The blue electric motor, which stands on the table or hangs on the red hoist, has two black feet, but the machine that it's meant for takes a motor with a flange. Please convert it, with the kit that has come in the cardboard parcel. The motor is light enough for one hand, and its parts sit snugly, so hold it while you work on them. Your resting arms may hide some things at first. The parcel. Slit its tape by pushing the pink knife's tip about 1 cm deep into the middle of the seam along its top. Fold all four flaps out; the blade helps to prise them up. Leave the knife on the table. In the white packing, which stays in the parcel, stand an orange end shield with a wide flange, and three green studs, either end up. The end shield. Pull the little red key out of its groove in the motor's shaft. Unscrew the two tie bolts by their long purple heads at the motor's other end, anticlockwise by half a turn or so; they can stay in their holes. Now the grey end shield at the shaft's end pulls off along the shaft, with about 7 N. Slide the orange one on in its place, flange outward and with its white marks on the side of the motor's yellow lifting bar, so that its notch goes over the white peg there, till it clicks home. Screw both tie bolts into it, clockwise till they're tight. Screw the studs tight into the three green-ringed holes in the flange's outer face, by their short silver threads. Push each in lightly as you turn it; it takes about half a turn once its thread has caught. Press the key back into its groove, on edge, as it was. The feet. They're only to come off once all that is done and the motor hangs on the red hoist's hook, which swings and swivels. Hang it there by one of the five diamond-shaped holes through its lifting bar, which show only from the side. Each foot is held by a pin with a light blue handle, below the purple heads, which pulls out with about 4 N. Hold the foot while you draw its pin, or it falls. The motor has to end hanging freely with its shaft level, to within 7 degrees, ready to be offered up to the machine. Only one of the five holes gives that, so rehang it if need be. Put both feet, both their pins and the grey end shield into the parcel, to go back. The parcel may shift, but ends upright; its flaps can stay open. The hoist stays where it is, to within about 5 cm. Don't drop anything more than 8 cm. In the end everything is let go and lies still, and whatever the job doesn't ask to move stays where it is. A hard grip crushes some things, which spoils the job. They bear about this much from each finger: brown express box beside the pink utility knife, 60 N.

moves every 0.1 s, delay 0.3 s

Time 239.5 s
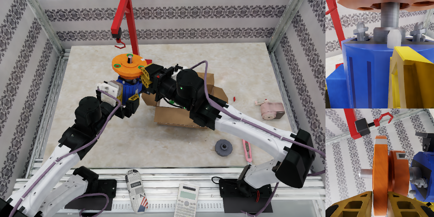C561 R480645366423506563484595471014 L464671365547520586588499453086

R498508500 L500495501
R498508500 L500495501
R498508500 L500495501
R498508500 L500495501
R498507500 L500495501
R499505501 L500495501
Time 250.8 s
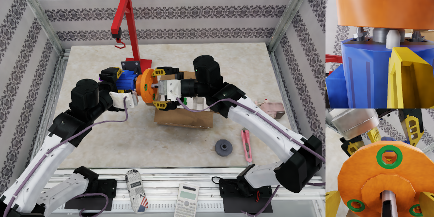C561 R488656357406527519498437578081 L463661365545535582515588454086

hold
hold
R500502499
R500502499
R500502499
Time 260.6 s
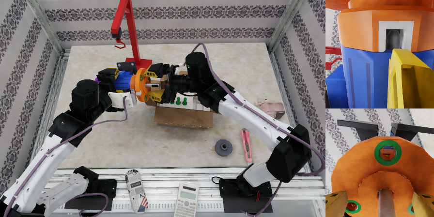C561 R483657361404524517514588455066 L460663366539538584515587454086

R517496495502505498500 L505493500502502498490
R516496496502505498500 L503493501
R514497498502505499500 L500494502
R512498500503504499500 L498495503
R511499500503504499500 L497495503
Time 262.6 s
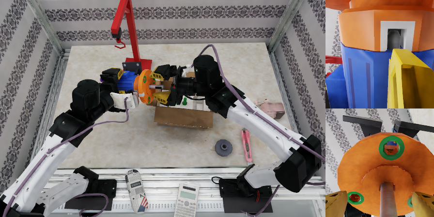C561 R488654358406525522513590458066 L464662365545536582515587454086

R500502500
hold
hold
hold
R506499499
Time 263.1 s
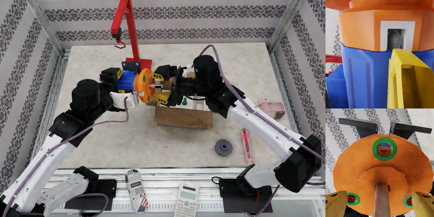C561 R488655358406525522514589457066 L464661365545535582515588454086

R513497497
R526493493499500500496
R537487486
R531484484502497501500
R525485483502496501500
R518492484501495500500
R512497488521490494500 L500500500490493481490
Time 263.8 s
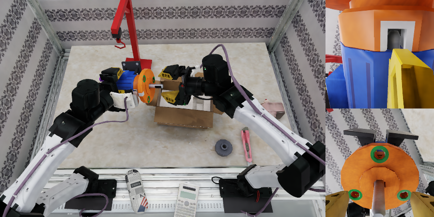C561 R496655359407527525513588454063 L464661365545535582515588454086

R507497490544485490500 L500500500480485462490
R501496490562480486500 L500500500471479445490
R500496491571478484500 L500499500466475436490
R500494492576477483500 L500499500464474432490
R500494493578477483500 L500499500463473429490
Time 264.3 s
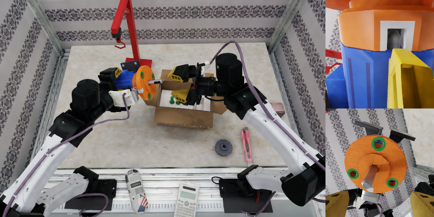C561 R502653357407527524521595475063 L464661365545535582533579448086

R500494493579477482500 L500499500462472428490
R500493493580477482500 L500499500462472428490
R500493493581476482500 L500499500462472428490
R500493493581476482500 L500499500462473428490
R500492493581476482500 L500499500462473428490
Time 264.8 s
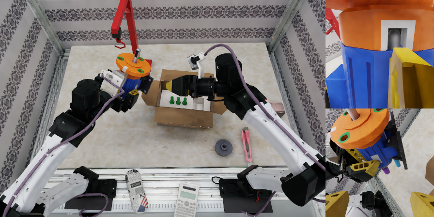C561 R502653357407527524536571561063 L464662365544535582587506451086

R500492493581476483500 L500499500462473428490
R500492493581476483500 L500499500462473429490
R500492493581476483500 L500500500462473429490
R500492493581476483500 L500500500467479452490
R500492493580477483500 L500501500471486475490
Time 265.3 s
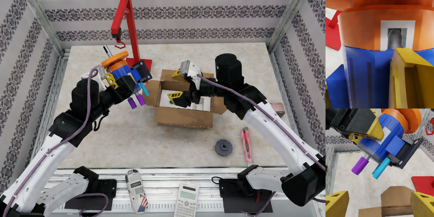C561 R503653357407528523519483597063 L465661365544535583565424498086

R500492493559482488500 L500503499473493494490
R500492493537488493500 L499508496473496504490
R496495491521495498500 L497517493472498510490
R493497489513499500500 L496526490470499513490
R486500485514505502500 L494532487468500515490
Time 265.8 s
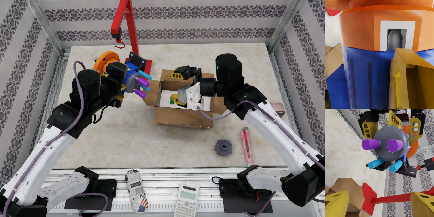C561 R503653357407527523488415551063 L465656367542543580522410537086

R479500484516510503500 L493533485467500516490
R476499484519514505500 L492532483473500513490
R478495492519517506500 L491530481480500510490
R484489500517518508500 L490529479485500507490
R488485504515517509500 L490526481487500506490
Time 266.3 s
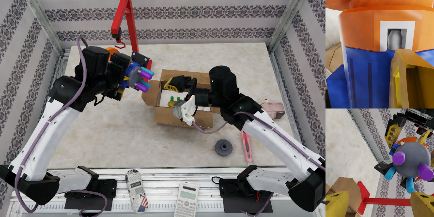C561 R498659350408528526483409537063 L467655370535565567530424558086

R491482504514516509500 L492522484489501505490
R492480502513513509500 L493520485490501505490
R494479501511511509500 L493519486491501504490
R495481502510510509500 L494517489492500504490
R496482502508508508500 L495514492494500503490
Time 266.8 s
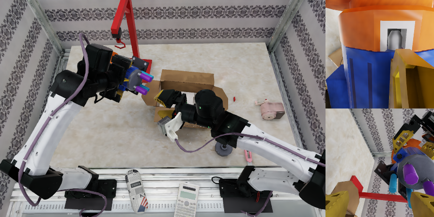C561 R491665346412524542486404525063 L466657368533571562533430563086

R495484500508507507500 L496511494495500503490
R494485499508506507500 L498508496497500502490
R492488497507506507500 L499506498
R494489499506505506500 L499505499
R495488501505504506500 L500503500
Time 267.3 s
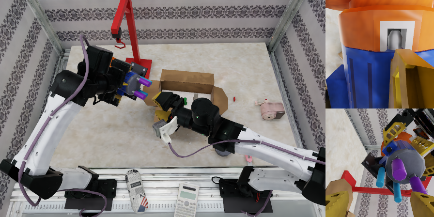C561 R489664345416518551490402519063 L465660365531576557535435568086

R497488502504503505500
R496489501503502505500
R496490500502501505500
R496490499502501505500
R496492499502501504500
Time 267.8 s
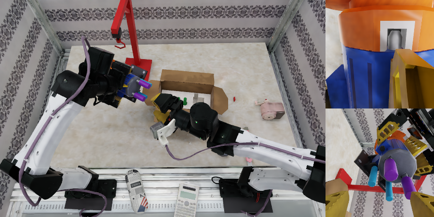C561 R488663345417515554492401515063 L464662364530577556535437569086

R498494499501501503500
R499497500
hold
hold
hold
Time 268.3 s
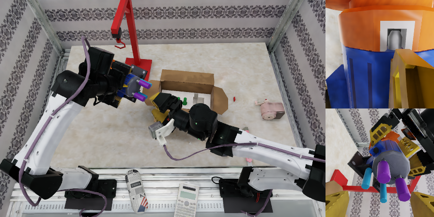C561 R487661345417511555496401513063 L464662364530577556535437569086

hold
R496501501
R493501503499499500500
R489499506499498501500
R488494507500498502500
R487488508501498504500
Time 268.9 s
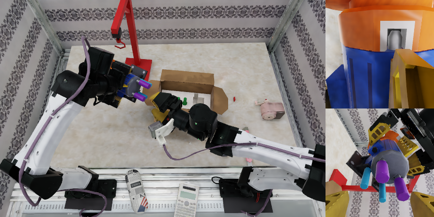C561 R487661345418511556496401513063 L464662364530577556535437569086

R487482507502498505500
R489477505502498506500
R491476505502498506500
R491477505502498506500
R490479506502498505500
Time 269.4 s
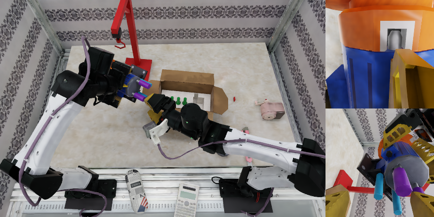C561 R483667347418515555492401515063 L464662364530577556535437569086

R492481505502498505500
R493481505502498505500
R493480505502498505500
R494480505502498505500
R495479504501498504500
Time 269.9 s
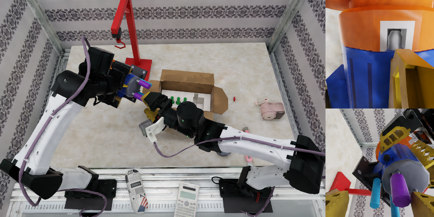C561 R480666349418514555493401515063 L464662364530577556535437569086

R497479503501498504500
R498479502501498504500
R498483502501498504500
R499485502501498503500
R499487502501498503500
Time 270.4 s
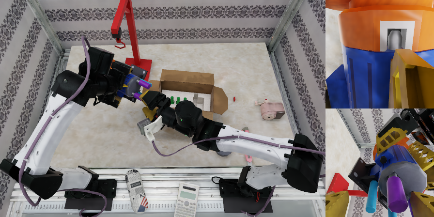C561 R479665349418513555494401514063 L464662364530577556535437569086

R499491502
R500497500
hold
hold
hold
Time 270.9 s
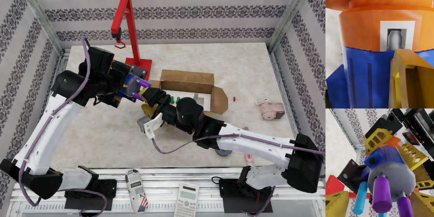C561 R478661350417510554497401513063 L464662364530577556535436569086

hold
R501500501
R501499502
R502499502499501500500
R502498503
R502498502
R501499501
hold
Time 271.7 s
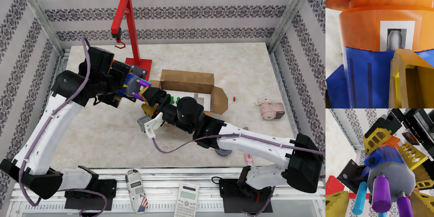C561 R478661350416510554497401513063 L464662364530577556535436569086

hold
R500500499500500499463
R500501499500500499463
R500501499500500499481
R501502499
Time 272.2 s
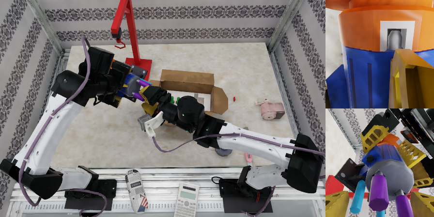C561 R479661351417509555498401513055 L464662364530577556535436569086

R501502499
R501502499
R500501499511499491500
R500501499523498484500
R500500499534497478500
R501499499539496475500
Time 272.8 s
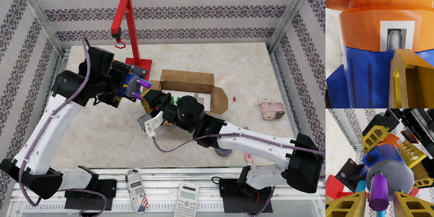C561 R479661351417510555497401513027 L464662365530577556535436569086

R501500499530497481500
R500500499520498487500
R500500499511499493474
R501500499507500496474
R500499499504500498483
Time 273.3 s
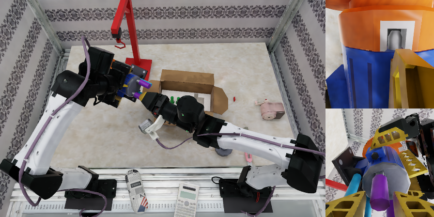C561 R479661351417510555476405481027 L464662365530577556535436569086

R500499499503500499483
R501499500502500499483
hold
hold
hold
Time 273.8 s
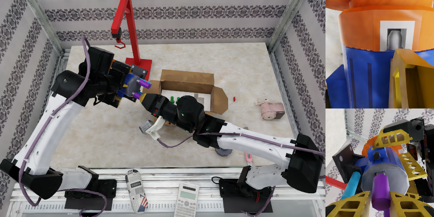C561 R479661351417510555471408474018 L465662364530577556535436569086

hold
R500499501
R498500501
R497500502
R495500502
R495500503
R493500504
R494500504
R494500504
R495500503
R495500503
